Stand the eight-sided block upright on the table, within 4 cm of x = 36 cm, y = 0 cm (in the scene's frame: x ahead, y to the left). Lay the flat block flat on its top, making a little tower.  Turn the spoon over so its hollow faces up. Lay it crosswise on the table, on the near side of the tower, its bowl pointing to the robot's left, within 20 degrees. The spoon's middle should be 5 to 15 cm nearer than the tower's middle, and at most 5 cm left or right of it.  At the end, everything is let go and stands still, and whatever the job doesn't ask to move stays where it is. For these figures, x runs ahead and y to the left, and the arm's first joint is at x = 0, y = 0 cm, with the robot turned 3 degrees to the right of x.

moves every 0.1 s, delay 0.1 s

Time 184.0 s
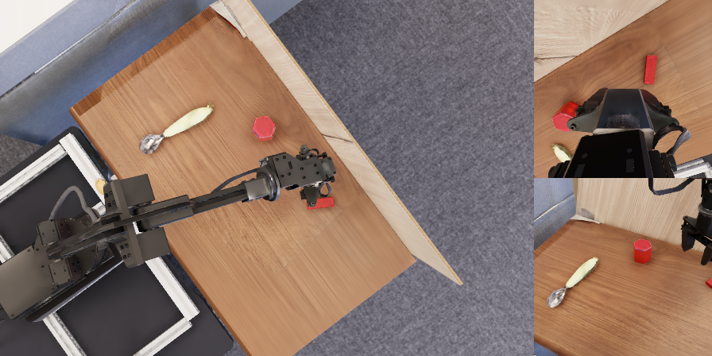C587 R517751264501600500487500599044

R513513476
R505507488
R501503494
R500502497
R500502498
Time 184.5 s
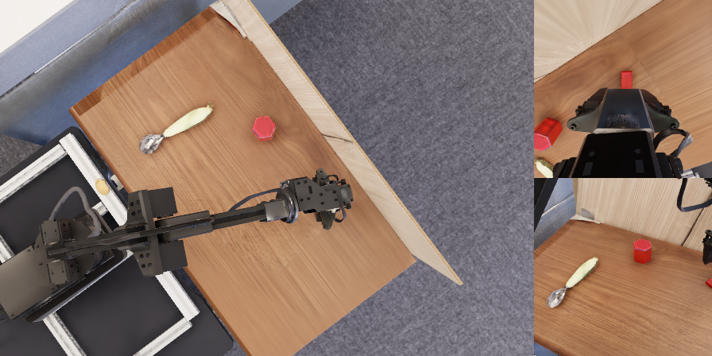C587 R522755256500600500490500599044

R499501498
R499501498
R500501498
R500501498
hold
hold
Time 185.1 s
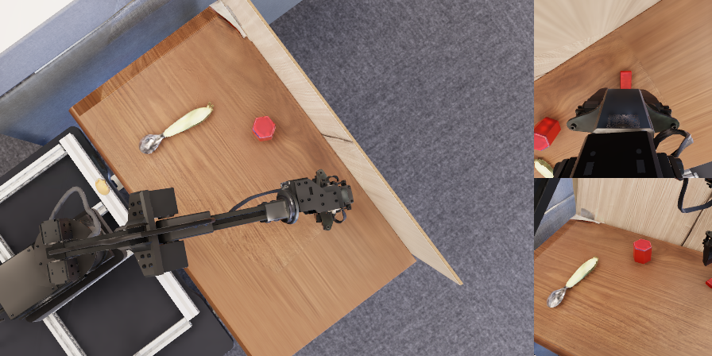C587 R521755256500600500489500599044

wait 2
R501502499
R501505498
R501508495
R501507496
R501507497
R501508498
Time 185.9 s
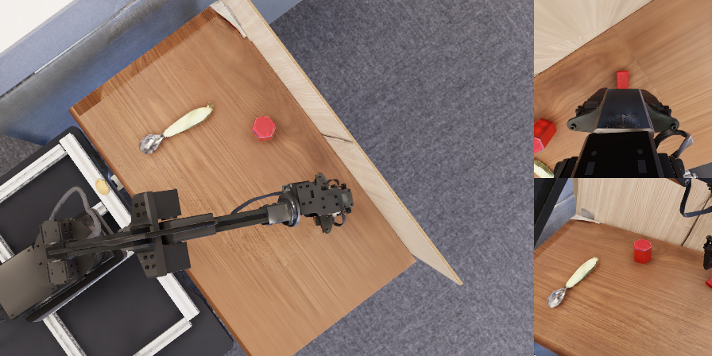C587 R521757254498600500489500599044

R501509499
R501509500
R500510500
R501510499
R501510500
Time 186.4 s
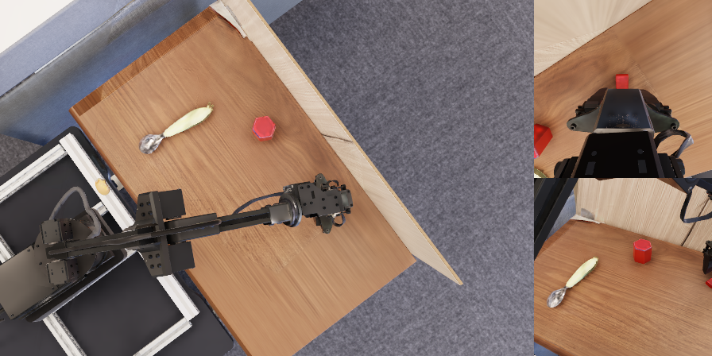C587 R522761254498600500489500599044

R500510500
R500509500
R501508500
R501508500
R500500500
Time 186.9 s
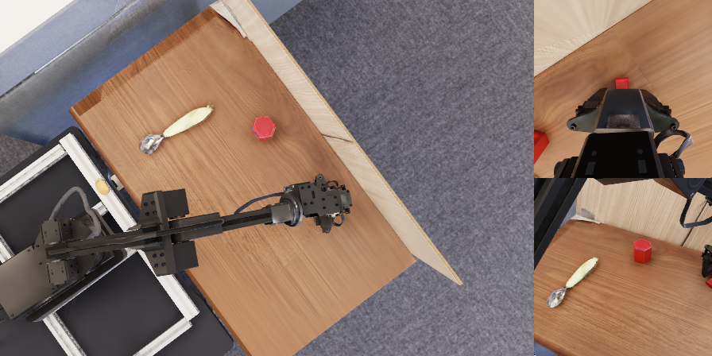C587 R522763254499600500489500599044

R500500500
R500502500
R499502500
R500502499500500500460
R500502499500500500460
R500502500500500499470
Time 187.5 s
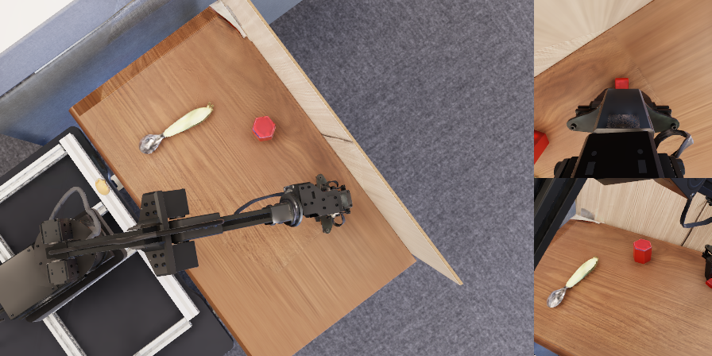C587 R522763254499600500489500599023

R500502501500500499484
R500502500500500500484
R499502501500500500484
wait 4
R499488500500498500490
R499475500500495500490
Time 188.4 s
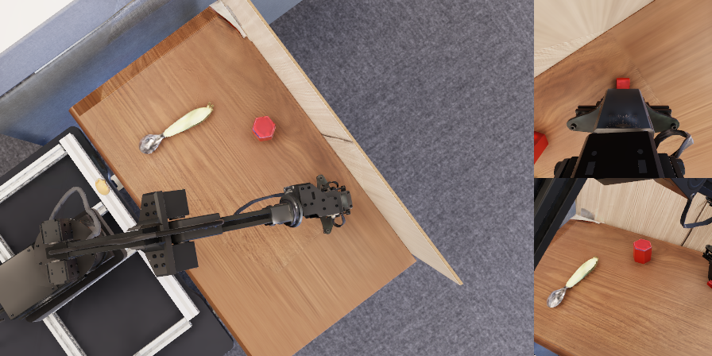C587 R522763254500600500489500599016

R494459508500491500490
R490447516500489499490
R480454532501488498490
R471468547501487498490
R465483554500486500490
